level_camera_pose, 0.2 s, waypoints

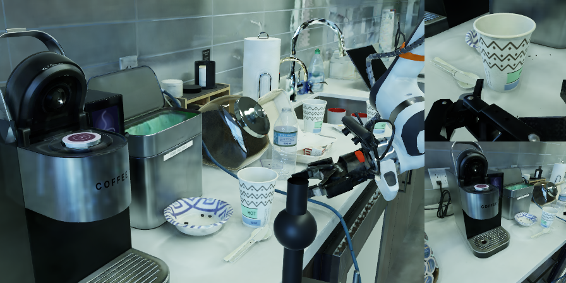R 188 410 933, -95 32 -5, -5 3 100, 88. Camera 486, 0 31 95, 100 0 0
R547602483405532495495503600088

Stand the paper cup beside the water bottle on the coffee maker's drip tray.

R544604483406532493494504600088
